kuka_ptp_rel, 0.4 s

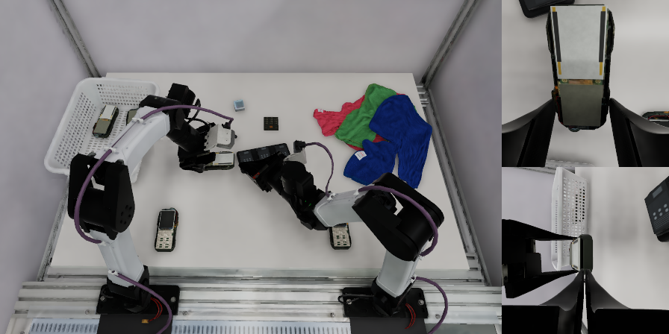R joints 45 103 39 51 8 77, 330 42 120, 78 59 -22, -2 -33 -94, 0. L joints -16 106 86 -60 26 72, 352 163 109, 5 -47 -88, -100 -1 -5, 55. Camera -171 11 964, 50 2 -86, 1 -100 -1

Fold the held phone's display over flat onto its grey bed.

R: PTP_REL {A1 0.04, A2 -0.02, A3 0.05, A4 -0.08, A5 0.16, A6 -0.14}
L: PTP_REL {A1 -3.92, A2 -0.18, A3 -0.24, A4 0.18, A5 -0.25, A6 -0.04}
L: GRIP(39.8)
